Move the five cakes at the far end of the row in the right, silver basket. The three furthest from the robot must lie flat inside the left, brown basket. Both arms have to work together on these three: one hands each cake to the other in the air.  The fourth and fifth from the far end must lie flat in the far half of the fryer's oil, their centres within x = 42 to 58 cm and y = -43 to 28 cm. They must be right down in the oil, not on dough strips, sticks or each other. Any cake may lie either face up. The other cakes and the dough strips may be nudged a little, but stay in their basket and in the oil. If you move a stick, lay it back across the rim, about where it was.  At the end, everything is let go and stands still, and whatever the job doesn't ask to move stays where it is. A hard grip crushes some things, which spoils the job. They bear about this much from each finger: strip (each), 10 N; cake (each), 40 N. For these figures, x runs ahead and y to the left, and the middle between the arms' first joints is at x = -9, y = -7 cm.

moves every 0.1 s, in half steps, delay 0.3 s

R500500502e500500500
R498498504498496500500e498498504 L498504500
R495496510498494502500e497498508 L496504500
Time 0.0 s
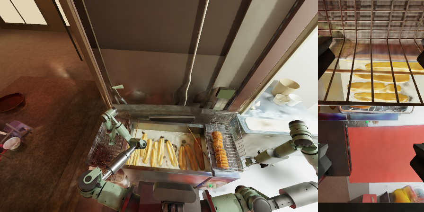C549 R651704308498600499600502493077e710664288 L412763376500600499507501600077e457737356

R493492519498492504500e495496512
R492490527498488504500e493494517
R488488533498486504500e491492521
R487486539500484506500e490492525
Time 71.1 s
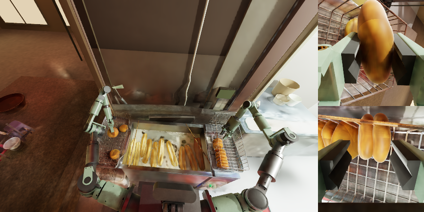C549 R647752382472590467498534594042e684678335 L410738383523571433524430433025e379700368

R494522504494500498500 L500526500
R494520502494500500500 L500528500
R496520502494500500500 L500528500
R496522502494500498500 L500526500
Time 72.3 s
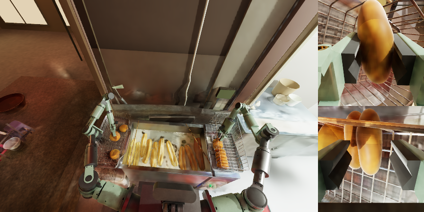C549 R644763382472585456499546589042e674686344 L409755384523571433524430433025e376705366

R500500500500500500490 L500526498
R500500500500500500491 L500528500
R500500500500500500490 L500528500
R500500500500500500493 L500528500
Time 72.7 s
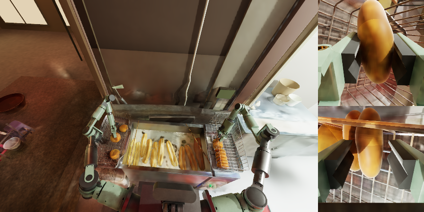C549 R644765382472585456499546589036e675687343 L409761383523571433523430433025e376708366

R500500500500500500490 L500528500
R500500500500500500492 L500526498
R500498500500500498490 L500526498
R500498500500500500495 L498528500
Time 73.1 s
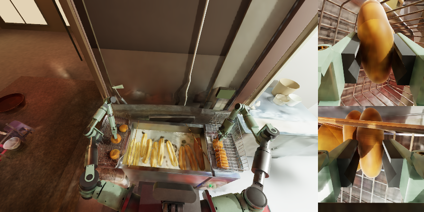C549 R644765382472585456498546589023e675687343 L410767384523571433523430433025e377711365

R500500500500500500495 L500526500
R500500500500500500495 L500524500
R500500500500500500505 L500520500
L500516498
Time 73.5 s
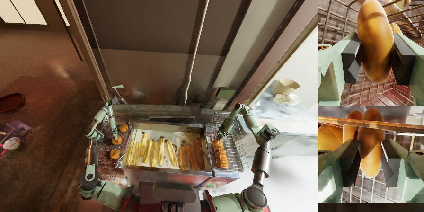C549 R644765381472585456498546589021e675687343 L409773383523571433523430433025e377713365

R502496502502500500500 L500508498
R504490502504500500500
R512486503506500500500 L500502500500500500514
R518484505508500501500 L500502500500500500512
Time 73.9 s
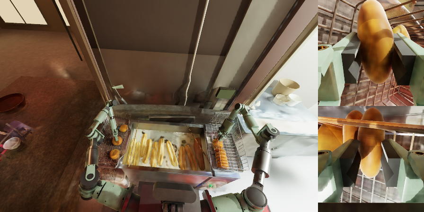C549 R644764381472585456498545589021e676686343 L410777383523571433523430433025e378715365

R518482503508500501500 L500498506500500500520
R518480503506500500500 L501496510500500500512
R518480505508500499500 L501494518500500500508
R518480505510500501500 L502492524
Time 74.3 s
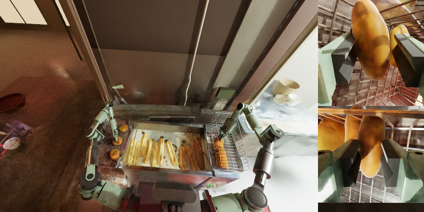C549 R647762382472587460499542591021e679684340 L409777384523571433523430433037e379715365

R512476501506500502500 L503484518
R504472500502502502500 L503478512
R500470500 L503476510
R502476498502500504500 L501480508
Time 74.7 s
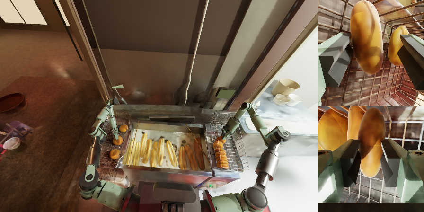C549 R651758383472589465499536593020e683681337 L410775387523571433523429433046e384712368

R502476498 L500478504
R502474500502502502500 L500474502
R500474500 L500474500
R502474498502502504500 L500474500
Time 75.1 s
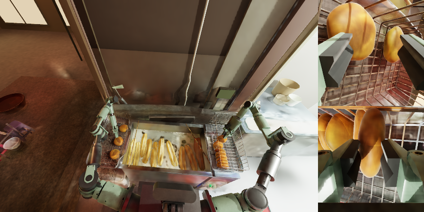C549 R651752383470589467500535594020e684678335 L410770389523571433524429433046e387709370

R502474500 L500474500
R502474500 L500472502
R500474498502500502500 L500472502
R502474498502502504500 L502474500
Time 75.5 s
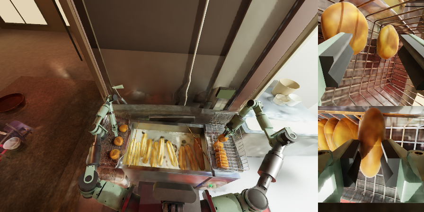C549 R652746383468589469500533594020e686676333 L410764389523571433524429433046e386706370

R504474500 L500474500
R502474500502500502500 L500472500
R500474498504500504500 L500472500
R502474498 L500474502
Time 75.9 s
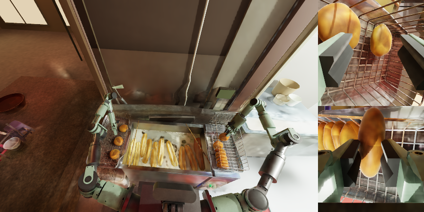C549 R652741382466589470501532595020e686674332 L410759389523571433524429433046e386704370

R502474500502502502500 L500478502
R502472500 L500482500
R502472498502500504500 L500484500
R500476498 L500486500
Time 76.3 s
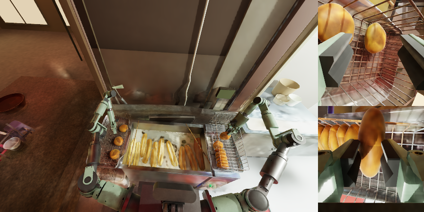C549 R652735383464589472501530595020e687672331 L410753389522571433524430433046e385701370

R502488500 L500494500
hold
hold
hold
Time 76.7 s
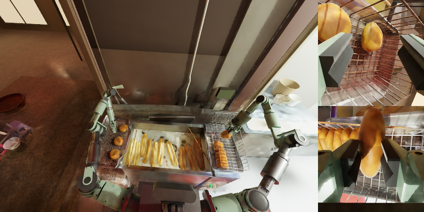C549 R652730382462589473501530596020e687671330 L410750389523571433524430433046e386699370

hold
R494500500e498500502
R474504502498498494500e489502513
R448508506495496486500e472504528
R426512509497494482500e457504539
R407516511498492478500e445506548
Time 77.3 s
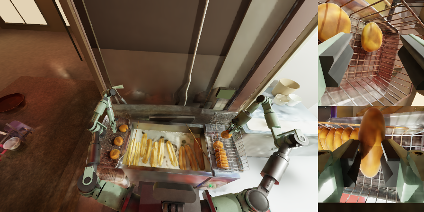C549 R650731382464589472502530595020e685671332 L410750389523571433524430433046e385699370

R390516508500490474500e430510555
R376516507504490472500e416512560
R366516506510492471500e408512559
R360514500516492473500e402514553
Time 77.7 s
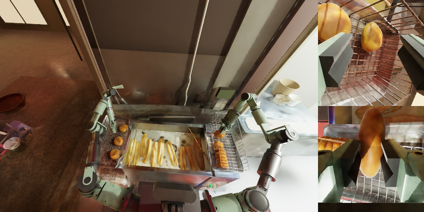C549 R631733385481593470503531595020e674672341 L410750389523571433524430433046e385699370

R353510497520492476500e395516550
R349506491525494482500e391518542
R348502485529496488500e392518534
R354498481532498494500e396518526
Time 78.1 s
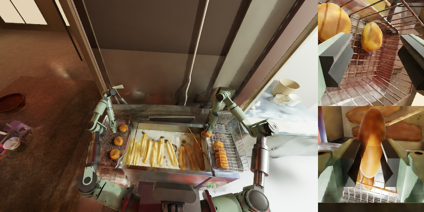C549 R601736385502598480505520598020e654675352 L410750389523571433524430433046e385699370

R360494474530498500500e399516519
R372490471526498504500e409514513
R388488470523498506500e420514506
R408488471519500509500e434512503
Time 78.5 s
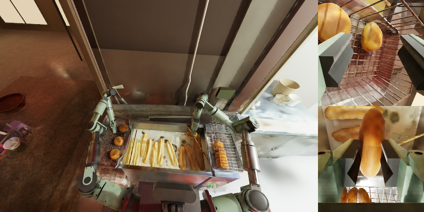C549 R569735381507600503506497600020e632678359 L410750389523571433524430433046e385699370

R434490477513500507500e454508501
R463494485506500504500e474504500
R486498495e490502501
hold
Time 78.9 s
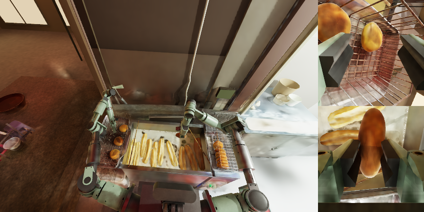C549 R551733376502599516507484599020e619681360 L410750389523571433524430433046e385699370

hold
hold
hold
R501510508502502500500e504504500
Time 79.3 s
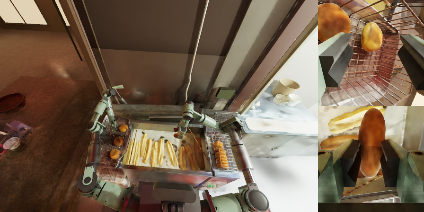C549 R547733375501598517507483598020e616682360 L410750389523571433524430433046e385699370

R504540530508510499500e508516501
R510578557514518497500e514532503
R522612583522522494500e518544503
R537634598527522492500e522554502
R550650605533520490500e526560500
R560656604537514491500e528564498
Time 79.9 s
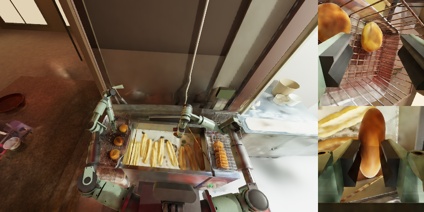C549 R549748387506596528519472594020e618688360 L410750389523571433524430433046e385699370

R565656595537504491500e534566494
R564650576535494489500e531564492
R556640554531486492500e529560490
R545628533524478494500e529554488
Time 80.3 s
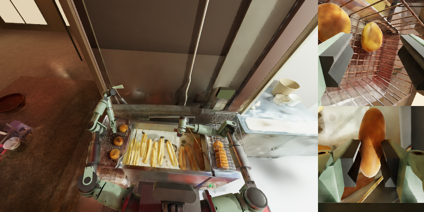C549 R559776407515586548526449582020e623699360 L410750389523571433524430433046e385699370

R533614512518476495500e525548488
R522594498512478495500e519540489
R513570491508480497500e515528491
R507542489504488500500e510514495
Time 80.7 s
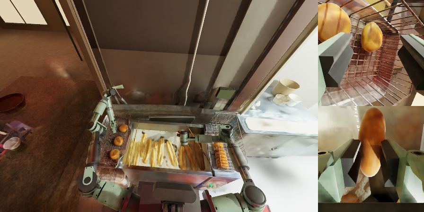C549 R571808418511572569513430570020e630711358 L410750389523571433524430433046e385699370

R506514496e504504498
hold
hold
hold
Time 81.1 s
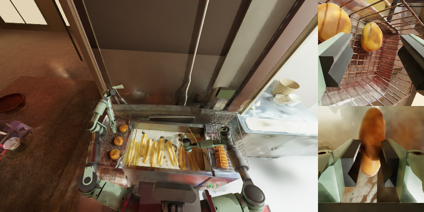C549 R573819416506569572505428569020e633716356 L410750389523571433524430433046e385699370

hold
R500508504
R501516508
R501518510
R501518510
R501518508
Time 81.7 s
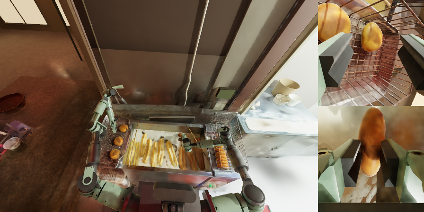C549 R573819417505569572506428569020e632717356 L410750389523571433524430433046e385699370

R501518508
R500514506
R500510504
R500508502
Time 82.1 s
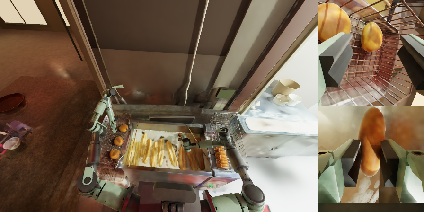C549 R573824419505569572506428569020e632719356 L410750389523571433524430433046e385699370

R500508502
R500504502500500498514
R500500502500500498510
R500500502500500500513
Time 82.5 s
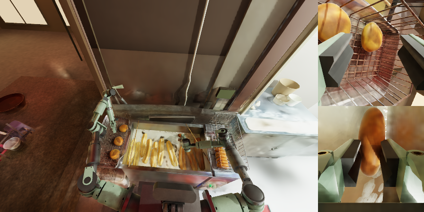C549 R573826419505569572506428569020e631721355 L410750389523571433524430433046e385699370

R500500500500500500507
R499492492500500500512
R499482484500500500509
R499480484500498500506
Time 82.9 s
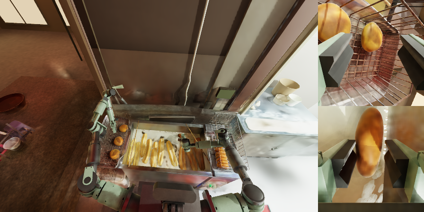C549 R573826419506569572505428569034e631721355 L410750389523571433524430433046e385699370

R499480484
R501478484
R499478484
R499488492
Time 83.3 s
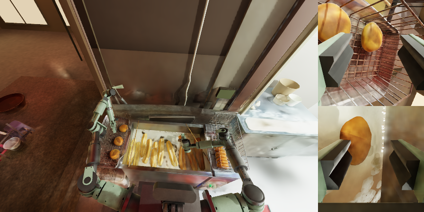C549 R572823417505569572504428569041e631719356 L410750389523571433524430433046e385699370

hold
hold
hold
R502490504498504500500e502494502
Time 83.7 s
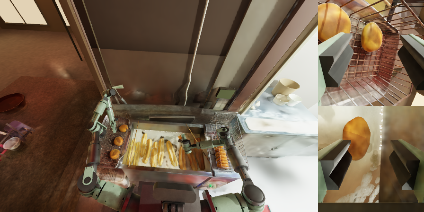C549 R572819414505569572504428569041e632717356 L410750389523571433524430433046e385699370

R507462512498510502500e506482504
R511422519496516502500e511464507
R514386521494520500500e513446509
R511358513490522503500e515434511
R506336498486520505500e521422509
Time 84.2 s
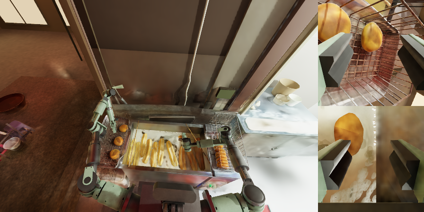C549 R574811416510571570510430570041e633712357 L410750389523571433524430433046e385699370

R503318480482514507500e522414504
R497304462480506507500e526408500
R496298444480498507500e524408496
R497302430482490507500e525412490
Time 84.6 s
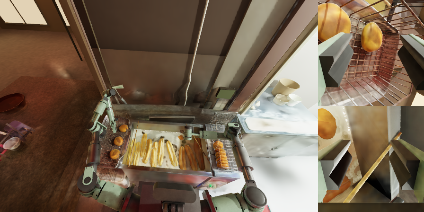C549 R575776415517578560521438575041e637697358 L410750389523571433524430433046e385699370

R506316421484482505500e525418486
R510334421488478503500e525424484
R515366431494480500500e519438485
R514402445496484500500e513456487
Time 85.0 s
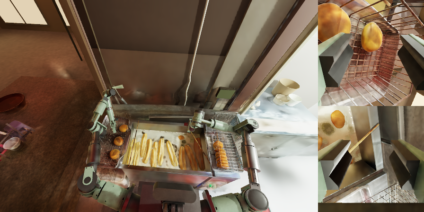C549 R575734400509586549517450585041e642679357 L410750389523571433524430433046e385699370

R510444467498490500500e509474491
R503480490e504490496
hold
hold
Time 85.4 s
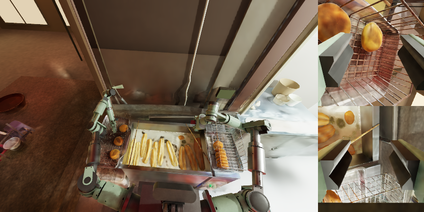C549 R578712388503588547507453588041e645668355 L410750389523571433524430433046e385699370

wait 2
R506504500498500498500e504502500
R526520502490502495500e514508499
R553538506477502494500e530518496
R575554505467502492500e544528493
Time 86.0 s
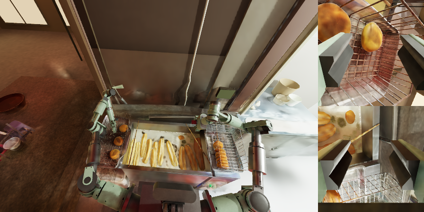C549 R578712388503588547506453588041e647668354 L410750389523571433524430433046e385699370

R592564499459502493500e553532488
R606572492452500498500e561536483
R613576484448502502500e566538477
R618574475448504508500e568538473
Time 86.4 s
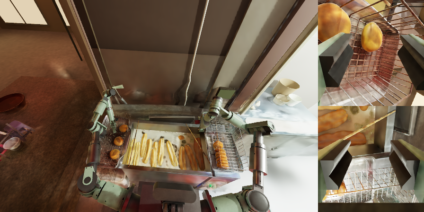C549 R591721389508595529504470595041e653672353 L410750389523571433524430433046e385699370

R618568469451504514500e570536467
R616562467455504519500e566532465
R608554464462506523500e561530463
R602546464468508522500e555524464
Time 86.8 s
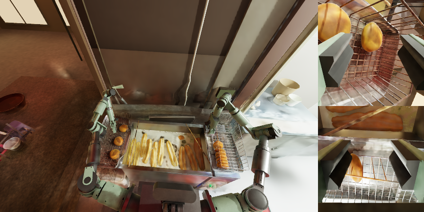C549 R618739384503599487503513599041e668680347 L410750389523571433524430433046e385699370

R588536467476508522500e546518467
R570526475481508519500e536514471
R553518480487508513500e524508478
R531510488494506506500e517504485
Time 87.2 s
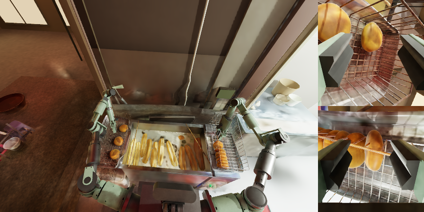C549 R640749377486592464501537593041e680686340 L410750389523571433524430433046e385699370

R512504495e508502493
hold
hold
hold
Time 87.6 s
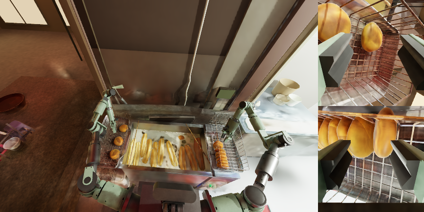C549 R647751374479589459502543590041e684687336 L410750389523571433524430433046e385699370

hold
R496512502
R494524502496502500500
R496520502
R494520502
R494524504498502498500
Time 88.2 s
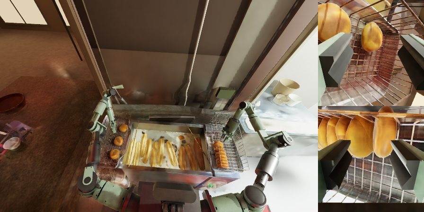C549 R647753374478588458502544590041e684688336 L410750389523571433524430433046e385699370

R496520502
R494520502496500498500
R494524504
R494520502498502500500
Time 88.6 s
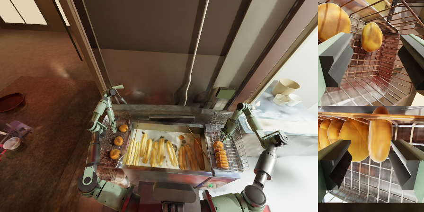C549 R646758375478588457503545589041e683691338 L410750389523571433524430433046e385699370

R494520502496502500500
R494524504496502498500
R496520502
R498514498
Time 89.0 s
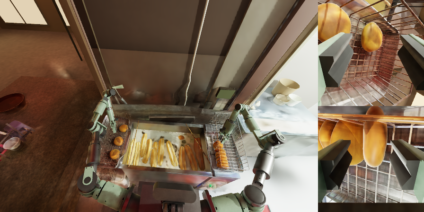C549 R645762376478586455504547588041e681693339 L410750389523571433524430433046e385699370

R496512494
R498512494
R498512494
R498508496500500500495
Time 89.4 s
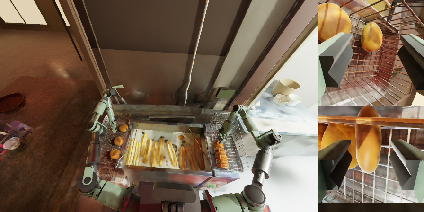C549 R644765376478586454505548588041e680694340 L410750389523571433524430433046e385699370

R500502498500500500495
R500500500500500500490
R500500500500500500492
R500500500500500500490
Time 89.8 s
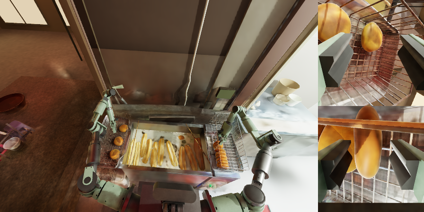C549 R643767375478586454505548588037e680695340 L410750389523571433524430433046e385699370

R500500500500500500493
hold
hold
hold
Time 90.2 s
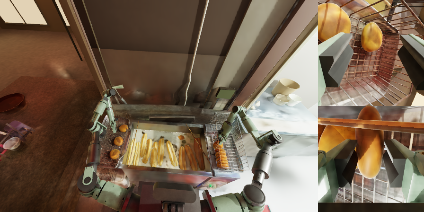C549 R643767375478586454504548588025e680695340 L410750389523571433524430433046e385699370

hold
R500500500500500500495
R500500500500500500495
R500500500500500500490
R500500500500500500491
R500500500500500500492
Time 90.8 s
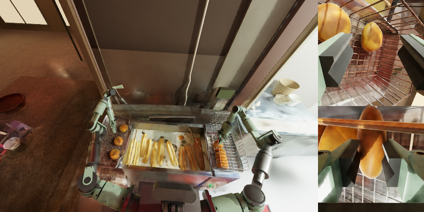C549 R643767375478586454505548588019e680695340 L410750389523571433524430433046e385699370

R500500500500500500495
R500500500500500500495
R500500502500500500505
hold
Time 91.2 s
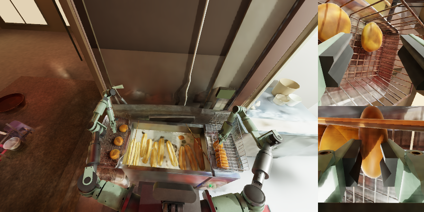C549 R643767375478586454505548587018e680695340 L410750389523571433524430433046e385699370

hold
hold
R502496502
R506492502504500500500
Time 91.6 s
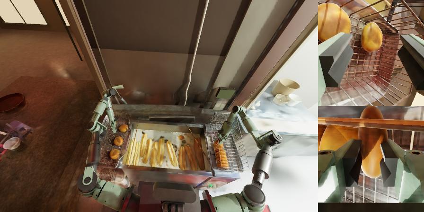C549 R643767375478586454505548587018e681695339 L410750389523571433524430433046e385699370

R512486503506500500500
R516482503506500500500
R518482503508500499500
R518482503508502501500
R518480503508502499500
